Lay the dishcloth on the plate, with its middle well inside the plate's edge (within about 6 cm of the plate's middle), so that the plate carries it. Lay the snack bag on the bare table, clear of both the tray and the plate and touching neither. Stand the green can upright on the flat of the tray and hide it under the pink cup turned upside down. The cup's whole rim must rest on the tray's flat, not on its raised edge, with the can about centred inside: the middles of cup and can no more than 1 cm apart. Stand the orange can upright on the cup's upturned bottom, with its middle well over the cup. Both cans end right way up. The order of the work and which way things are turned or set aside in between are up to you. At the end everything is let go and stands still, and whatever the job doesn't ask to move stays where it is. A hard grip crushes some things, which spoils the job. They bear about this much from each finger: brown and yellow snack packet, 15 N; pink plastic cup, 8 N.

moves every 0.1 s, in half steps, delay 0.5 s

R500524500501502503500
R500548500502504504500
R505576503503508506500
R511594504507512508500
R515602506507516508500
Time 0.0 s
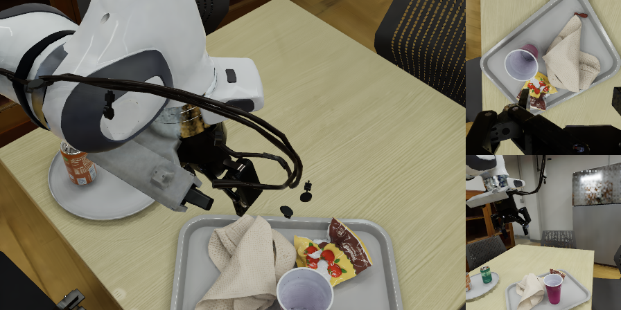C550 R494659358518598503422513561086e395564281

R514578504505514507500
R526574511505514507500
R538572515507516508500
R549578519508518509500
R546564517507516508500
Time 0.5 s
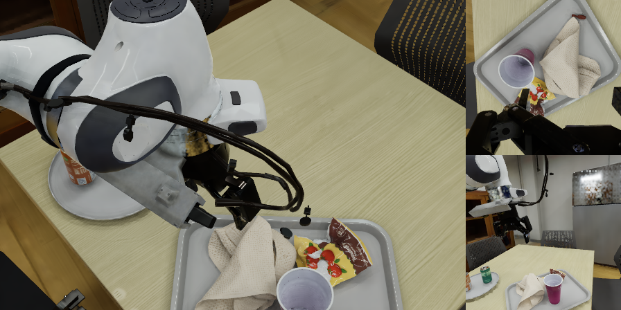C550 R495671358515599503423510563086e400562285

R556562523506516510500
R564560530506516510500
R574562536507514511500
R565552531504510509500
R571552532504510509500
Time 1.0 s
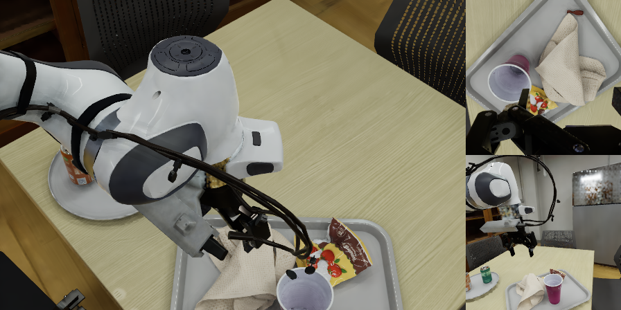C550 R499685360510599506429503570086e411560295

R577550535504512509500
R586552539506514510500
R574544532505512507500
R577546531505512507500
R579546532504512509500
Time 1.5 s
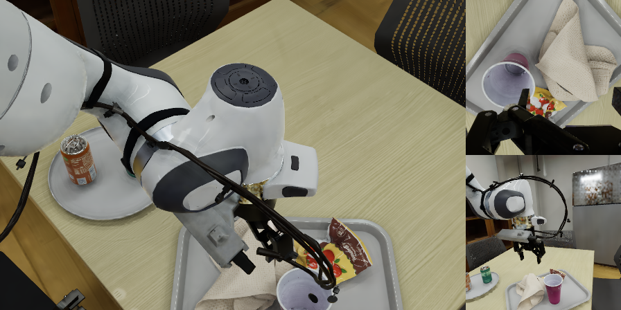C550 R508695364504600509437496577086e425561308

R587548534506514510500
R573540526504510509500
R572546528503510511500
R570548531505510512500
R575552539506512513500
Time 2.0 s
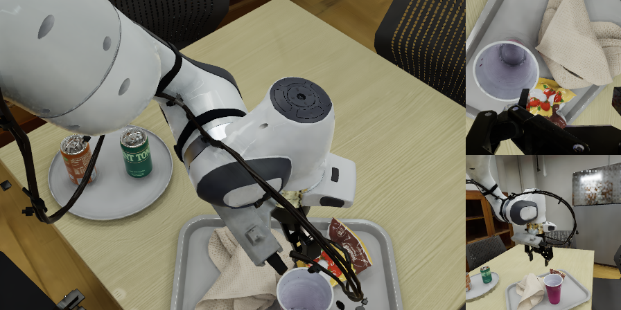C550 R520702371500599512445490583086e438566320

R562546533506508510500
R556550530506506510500
R547548527506506510500
R540544526507506508500
R535540523505504507500
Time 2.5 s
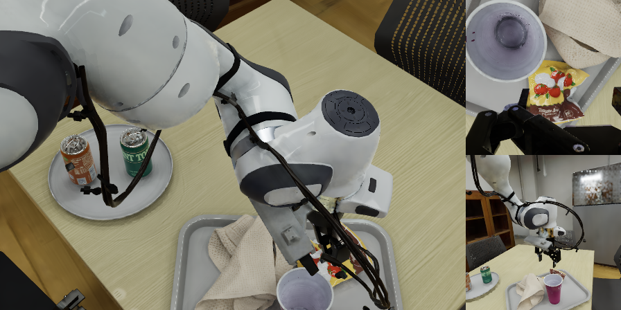C550 R533710375497599515454486588086e449573329

R530532520505502507500
R520522517505502507500
R514518513506500506500
R507516508504500505500
R502516508504500505500
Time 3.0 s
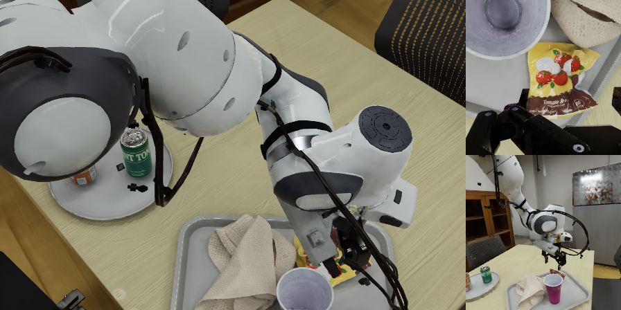C550 R542719379495599517460483590086e458581335

R500518507504500505500
R502520508504500505500
R503520506504500505500
R504514505
R504508505
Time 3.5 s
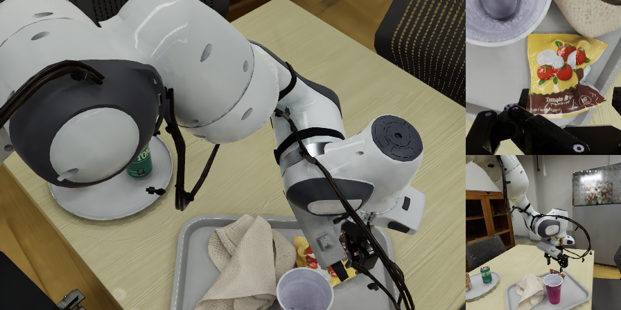C550 R545723380494598517461482590086e462586337

R503502506
R501500505
R500498504
hold
hold
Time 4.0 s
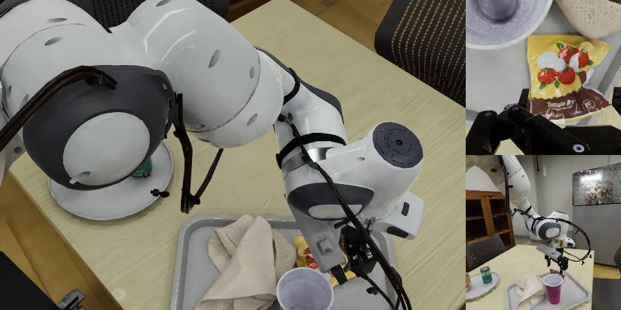C550 R545726380493598517462482591086e463588338

hold
hold
hold
hold
R503518499
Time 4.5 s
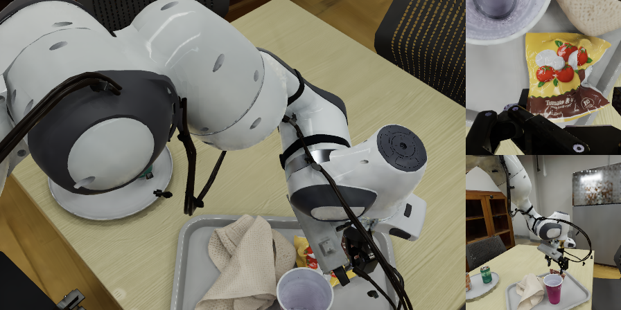C550 R545726381492598519462479590086e464588337

R504536500500498500500
R505556499
R507566500501496498500
R512566500
R513552501
R515542502
R514532504499500495500
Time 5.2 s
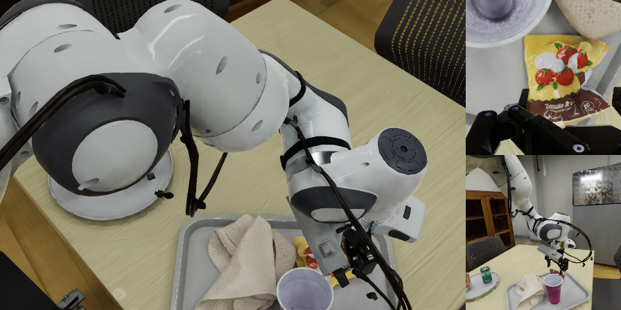C550 R544729381490598519461479590086e466590338

R512528503500500493500
R512524503500500493500
R512520500500500493500
R512520500
R512520500
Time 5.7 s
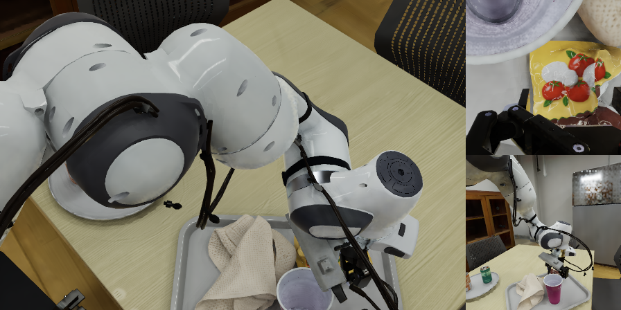C550 R544739381488597519460478589086e470596339

R512522500
R512516500
R510512499
R510506499
R510502499
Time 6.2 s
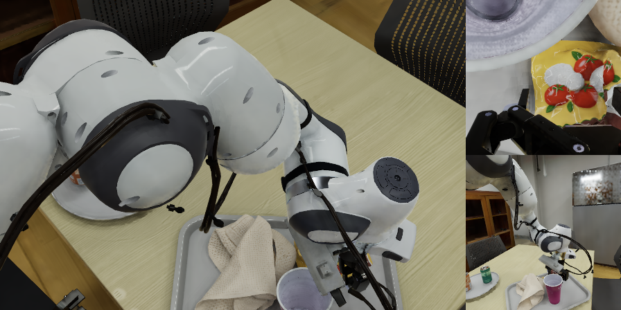C550 R544743381489598519459478589086e471598340

R510502499
R510502499
R507502500
hold
hold
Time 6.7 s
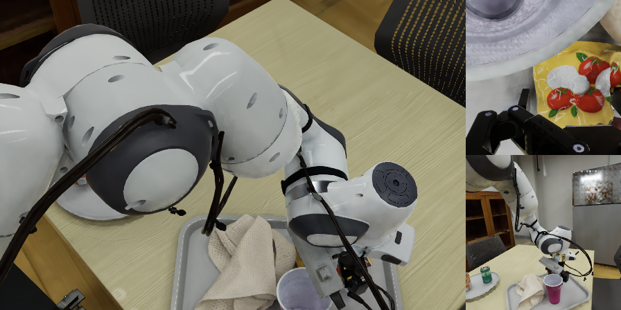C550 R544745381489598519459478589086e472600340

hold
hold
hold
hold
hold
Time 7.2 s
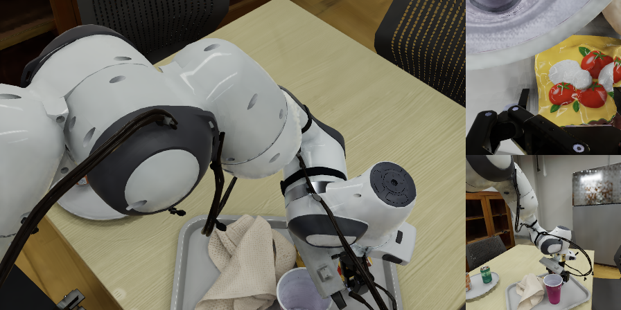C550 R546745381492598519459479589086e472600340

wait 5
R498496499500500500471
R498496499500500500471
R498496499500500500474
R498494499500500500484
R498494499500500500494
R494498499
R496478500
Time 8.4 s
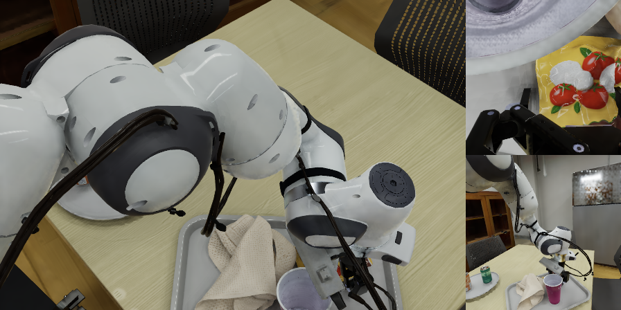C550 R546745381492598519459479589074e472600340

R497458501
R498428524499504502500
R493406547499510502500
R489416570498516503500
R487436583495522504500
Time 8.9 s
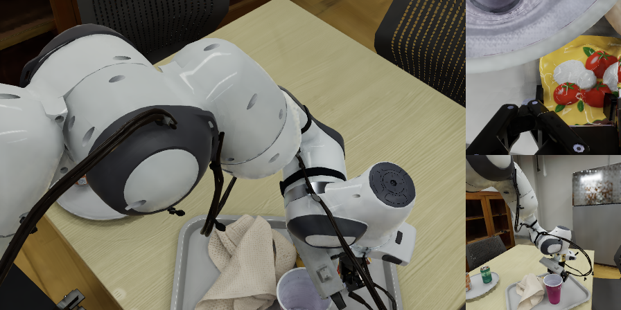C550 R546745381492598519459479589058e471599340

R486462580494524506500
R492484581493526505500
R498496582493528505500
R507502583494528503500
R512514588494530503500
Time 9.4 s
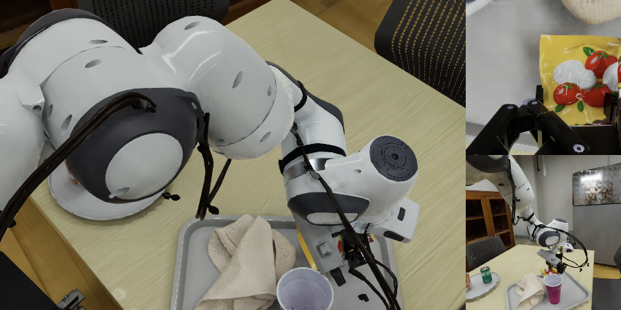C550 R546732391494597523464477590058e467595341

R515522590492530502500
R515528590492530502500
R515542585493526500500
R517550575493524500500
R519554562493520500500
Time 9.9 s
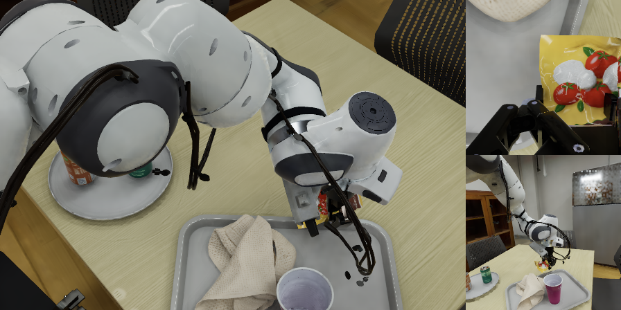C550 R542729408496597524479476595058e463595347

R523546548494518499500
R524544535494514499500
R524542523496510500500
R520538517497508498500
R518536513497506498500
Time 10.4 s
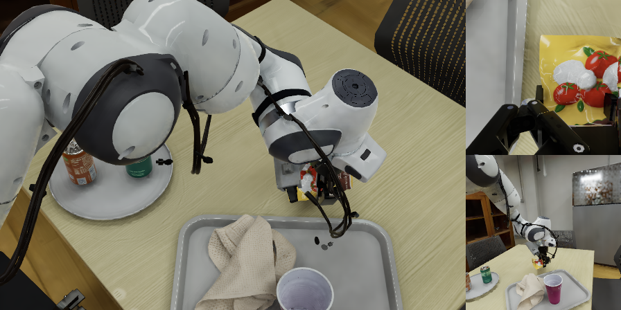C550 R541734422498597523494477597058e462602354

R518530513497506498500
R515528514497506498500
R515526514498506499500
R514526513498506499500
R514524513
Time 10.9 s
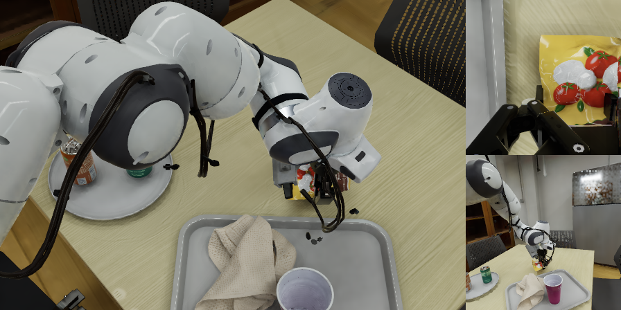C550 R542740425499598522498478598058e464609357

R514520513
R514514513
R512510511
R512508511
R512508511
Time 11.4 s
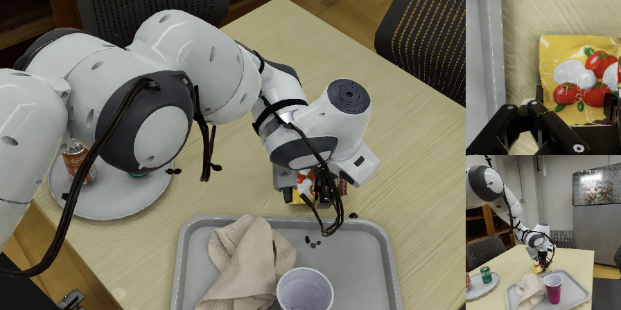C550 R543744425499598521498479598058e464612358

R511508509
R507508504
R504506500
hold
hold
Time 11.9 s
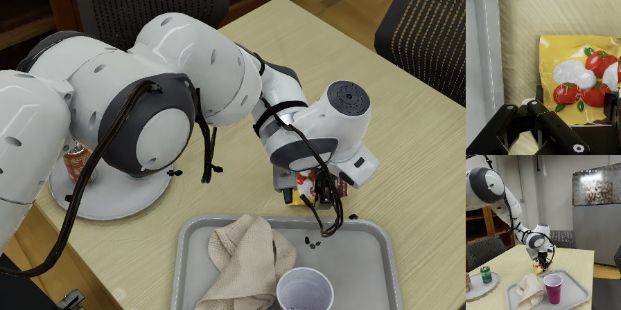C550 R543745426499598522500478598058e465613359

R495500497
R495500497
R495500497
R495500497
R495500497
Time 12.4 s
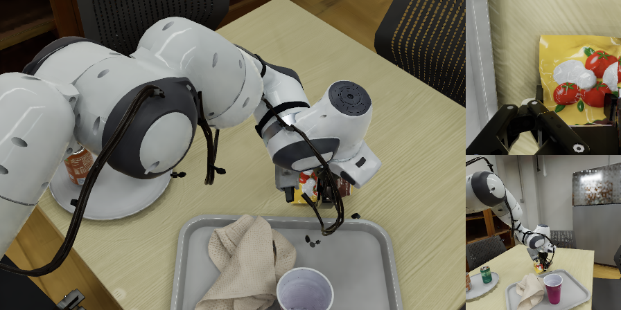C550 R545746427500598522501478598058e465615359

R495500497
R495500497
R497500498
R497500498
R497500498
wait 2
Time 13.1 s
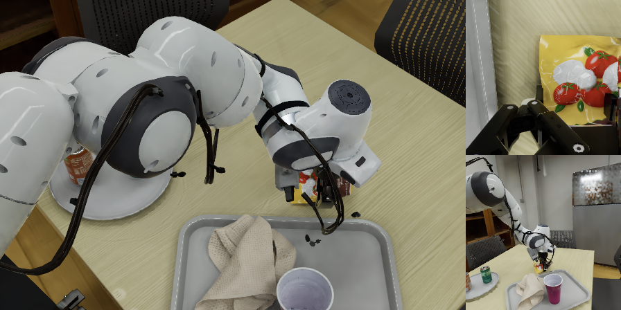C550 R544746427500598521501479598058e465615360

R499498497498500499528
R499498497498500499528
R499496497498500499525
R501494498501500498516
R503472499501500498507
R503450499
R500408488498506499500
R495374476498512499500
R484362444496526500500
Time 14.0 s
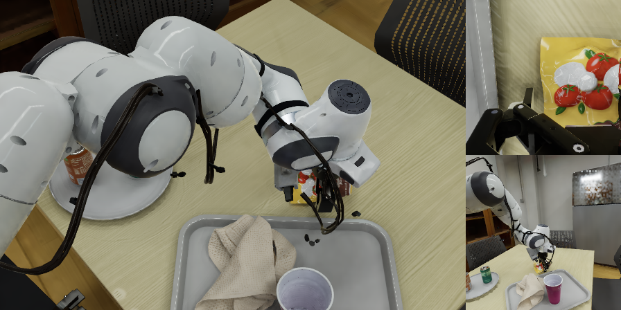C550 R544746427499598520500480598086e464614360

R470366416495536501500
R461398396494542503466
R455426391494542503466
R458452406494536503469
R460466410495536501479
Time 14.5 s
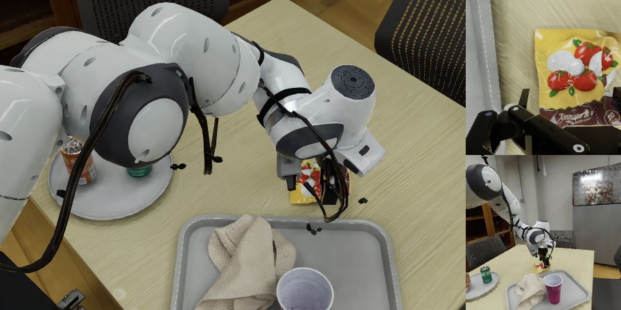C550 R546734426502598519506480598086e461607358

R465470413496538500488
R474472429497532498500
R477470429497534498500
R477468424497538498500
R482470439498532496500
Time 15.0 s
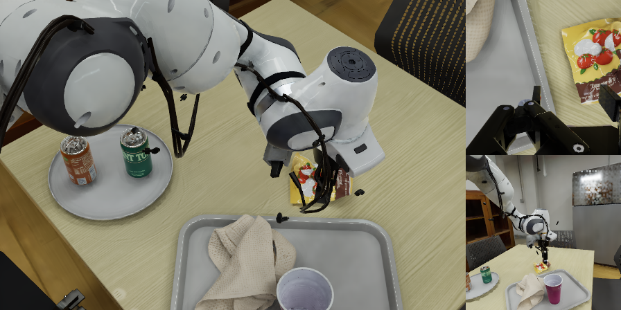C550 R541721408503599513531487594054e453592353

R481468433498534496500
R481468429498536496500
R483470442499530497500
R482468436499532497500
R482468432499536497500
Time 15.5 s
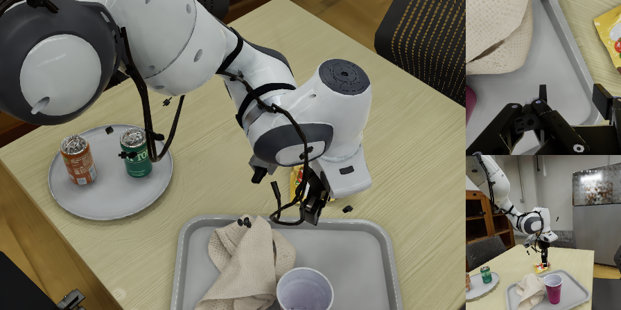C550 R537719393502600507552493585052e449585349

R482468439501530498500
R480468435501530498500
R478468430501532498500
R478468430501532498500
R480472435503528499500
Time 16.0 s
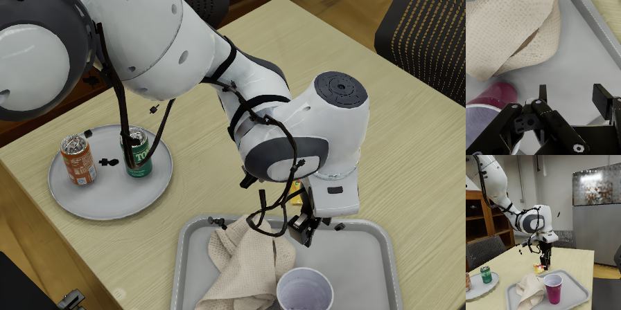C550 R534716379502600502570497571052e445580346

R482476448504522498500
R485478459504516498500
R490480469504512498500
R494482478505510496500
R498482487505506496500
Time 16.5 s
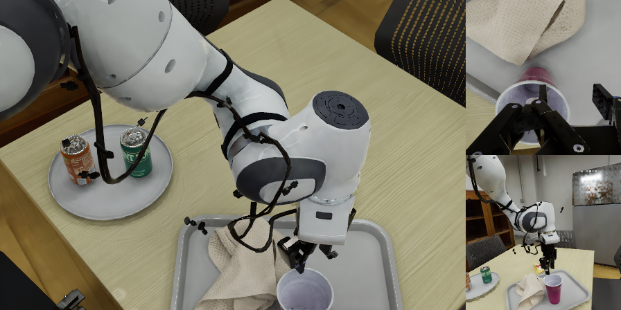C550 R531714364500600498584501555052e442575341

R501488494506504494500
R504492500506502494500
R506496501506502494500
R509500501506502494500
R512502503507502492500
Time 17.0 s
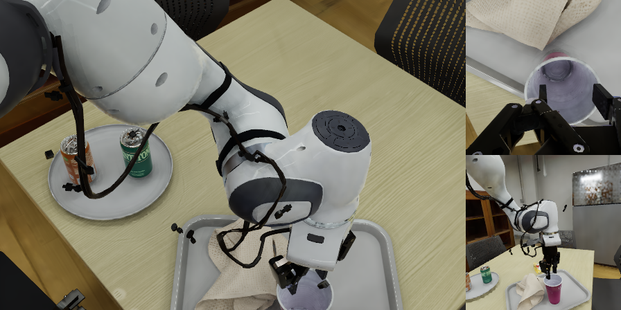C550 R528713356498600498588503546052e441573337

R516500505507502492500
R517496507507502492500
R519494511507500492500
R519494511507500492500
R519494511507500492500
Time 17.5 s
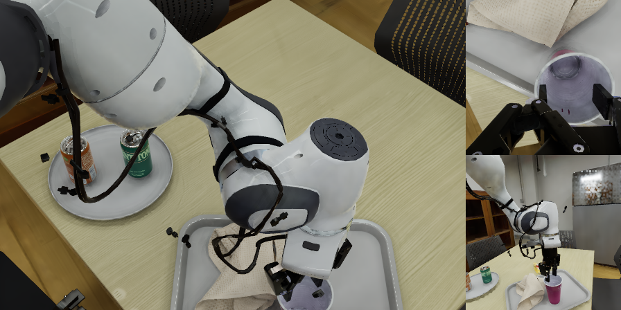C550 R526715354496600497589505545052e441572336

R519494511507500492500
R515496511506500494500
R509496508505498496500
R503496506
R501496503
R499496502
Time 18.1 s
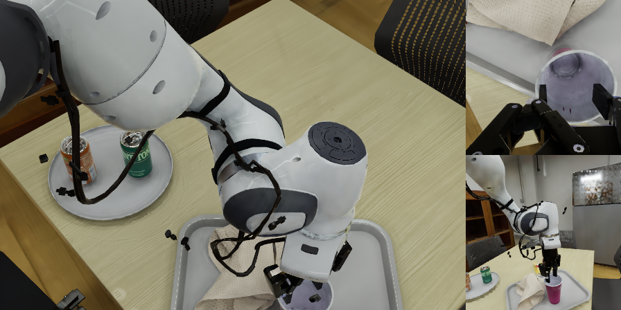C550 R527715353498600498590503544052e441572336

R499496502
R497496501
hold
hold
hold
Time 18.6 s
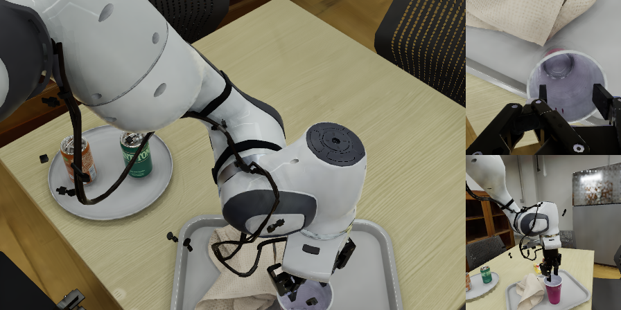C550 R528715354500600499589500545052e442572336

hold
hold
hold
hold
hold
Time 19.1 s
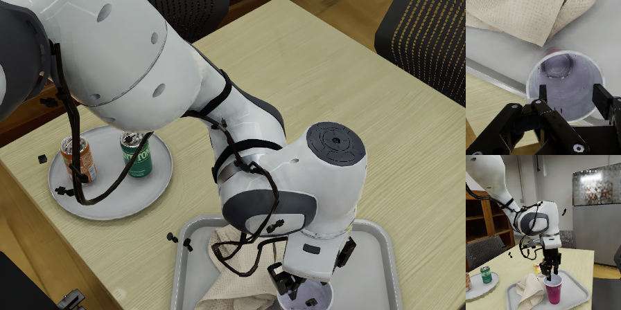C550 R528714354500600500589500545052e442572336

R503510499
R504520498
R505530496
R508538493
R511544493
R513548494
R513550494
R514550496
R516546496
R516542496
R518532497
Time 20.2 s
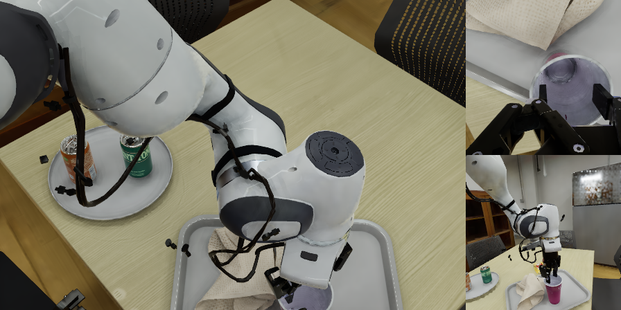C550 R527718354499600502589500545052e443573336

R520524498
R519496499
R517472498
R515438497
R511406497
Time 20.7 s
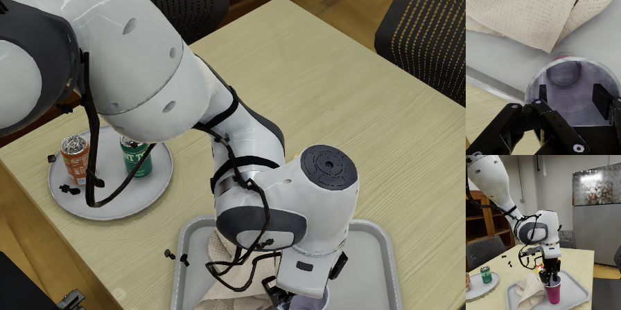C550 R526723354499600501589500545052e446576339

R503420499
R495446501
R490476497498506503500
R489496491495506504500
R492502491494504503500
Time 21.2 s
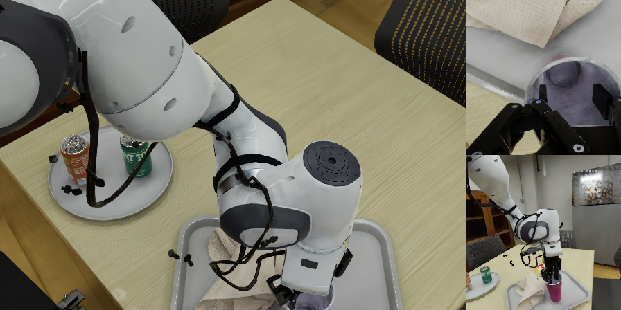C550 R529718354501600500588499547052e445574337

R493502492494504503500
R499500495495504501500
hold
hold
R504502498
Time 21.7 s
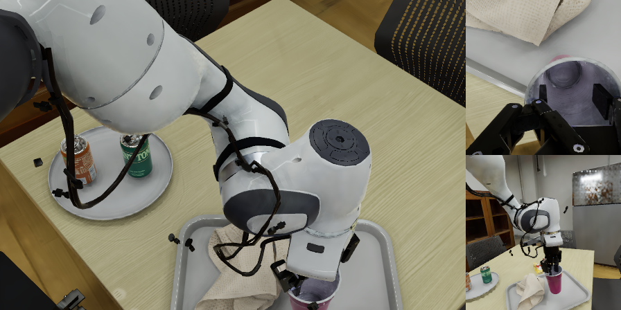C550 R529711355501600502589498546052e441571333

R504502498
R503502499
hold
hold
hold
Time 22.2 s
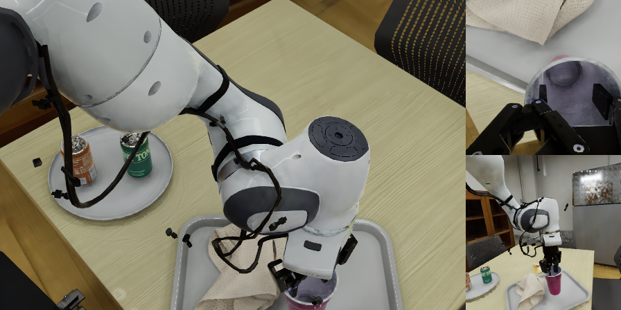C550 R528711354500600500590500544052e441571333

hold
R503500502
R503500502
R503500502
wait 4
R509504508507500504500
R520508514515500506500
R534514525527498513500
R546520532537496519500
R553522533545496522500
R556524535550496522500
R555524537551496523500
R553524540552496521500
R553524540552496521500
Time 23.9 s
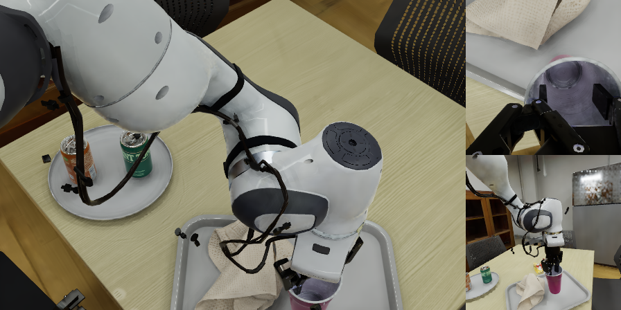C550 R531712357495599509590501543052e445573334

R552524542552496521500
R550524541553498519500
R553526540553498519500
R552526537553498519500
R552528537555500520500
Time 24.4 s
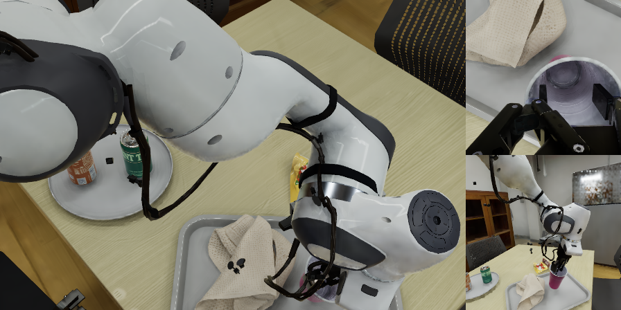C550 R539715361480590538590502543052e459581332

R555530537555500520500
R555532537556500519500
R556538535556500519500
R556542535556502519500
R554546531553502517500
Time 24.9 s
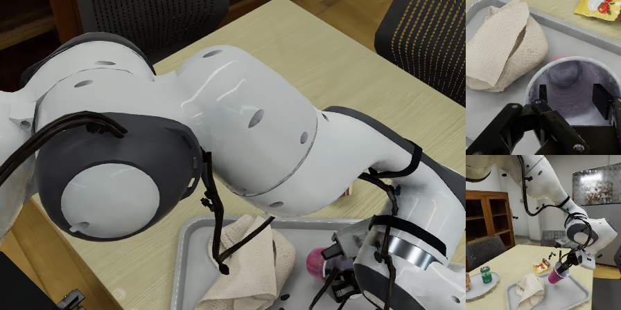C550 R545718367466571562589504544052e475596326

R548546525549502515500
R541538521540502511500
R535530516533504507500
R531522514526504506500
R530514513522506506500
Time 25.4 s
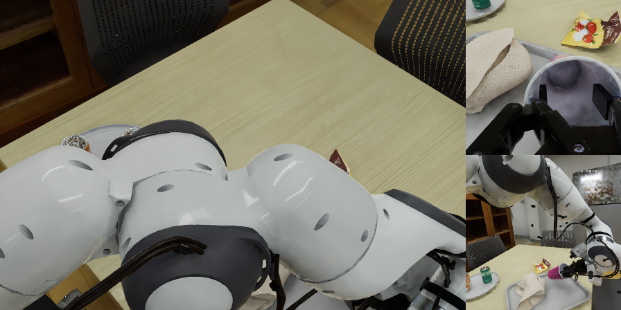C550 R551724372457543580589504546052e488617318

R527510509516506505500
R524510507512506503500
R522510506511506502500
R520508505509506501500
R519506504508508502500
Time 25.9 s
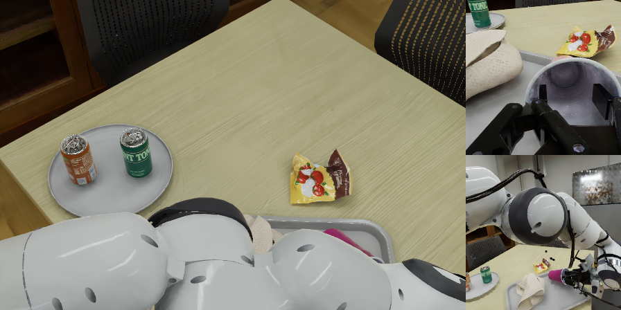C550 R553732374454526585588502547052e493637312

R519502504508508502488
R517496503508508502488
R517492503508508502490
R517490503508508502500
R517490503508508502500
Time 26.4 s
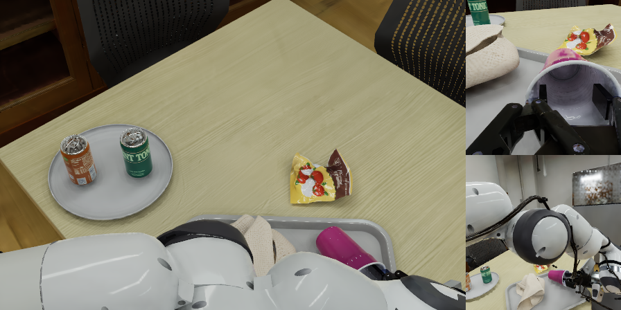C550 R554735374453524585588501548052e493645310

R515490502507508500500
R513494501506506501500
R509498501504504500500
R503500502
hold
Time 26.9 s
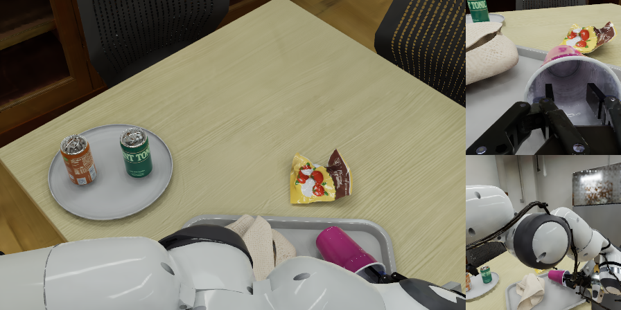C550 R555736375454523586588501547039e493646310

hold
hold
hold
hold
hold
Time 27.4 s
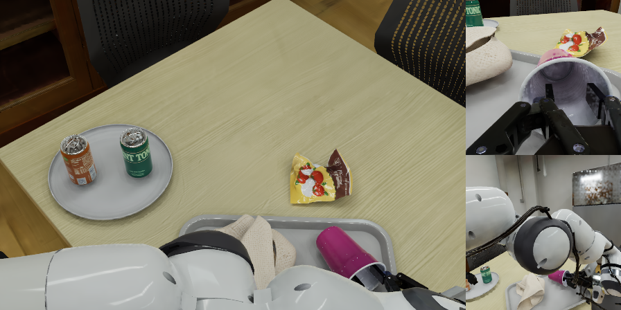C550 R557735374456520588590500545039e493647309

R509496477
R520490458
R529458438494500499500
R534430422489500496500
R500404452480498491540
R465386489470496487540
R427406527468496488540
R402438549464498486535
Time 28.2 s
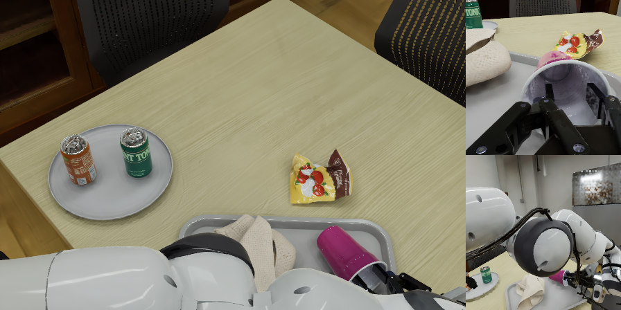C550 R559733372457520588590500544039e493645308

R380470551467498485526
R388492530474500489517
R389500519475500488508
R395500513474500485500
R394498519472500481500
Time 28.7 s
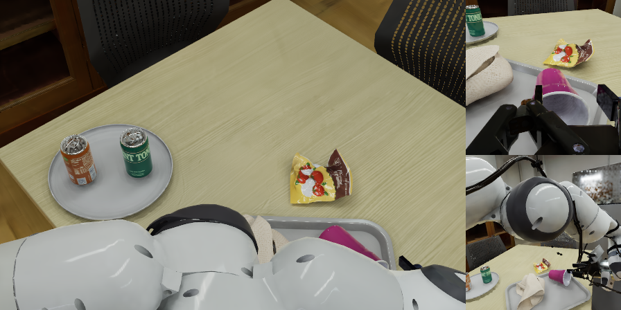C550 R561716371458532585590500544069e492628310

R411494513475500483500
R408492518473498482500
R406492519473498482500
R402492522470498480500
R416492514475498483500
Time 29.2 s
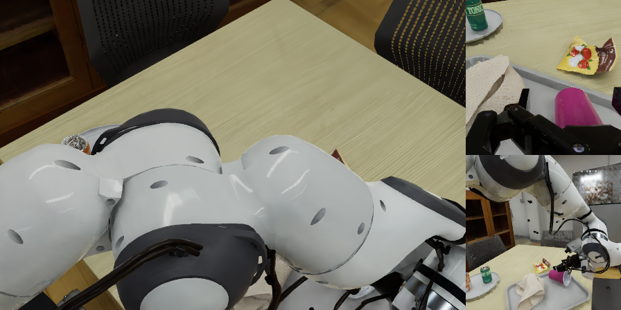C550 R545716381460545580590502544086e484606321

R415490515473498482500
R414488517471500483500
R409490521469502482500
R422488515474500485500
R418486517474500485500
